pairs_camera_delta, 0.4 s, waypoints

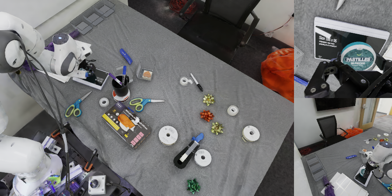R -358 -156 1190, 3 29 96, -98 -17 9, 78. Camera 1052, 0 -45 -89

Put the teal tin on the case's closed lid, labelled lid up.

position x=+2 y=+5 z=+15 rotation rx=-0.2 ry=-0.1 rz=-0.1 grip=-40
